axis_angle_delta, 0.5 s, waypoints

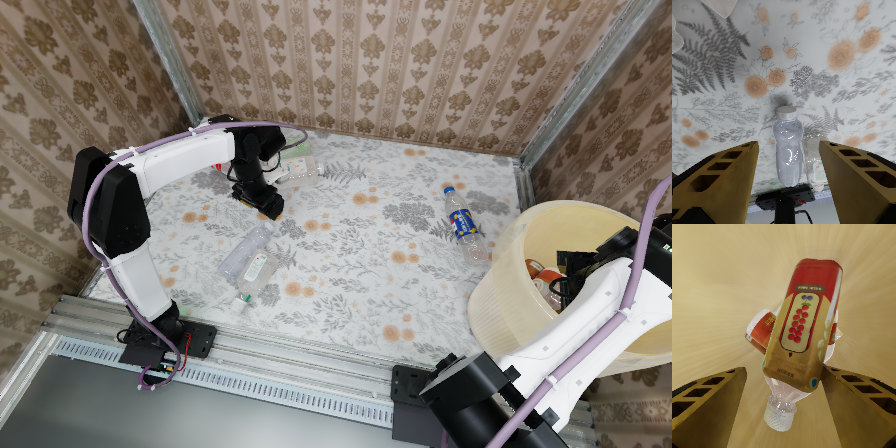R 170 -465 229, 27 -24 -93, -96 -3 -27, 75. L 314 170 111, -1 0 -100, -36 -93 1, 61. Camera -92 -100 751, 53 10 -84, 19 -98 0

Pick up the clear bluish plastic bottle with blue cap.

right position: 0.6 1.4 10.6; rotation: -0.52 0.01 0.85 28.2; gripper: 7.6
left position: 0.0 0.0 0.0; rotation: 0.39 0.92 0.00 0.1; gripper: 6.1
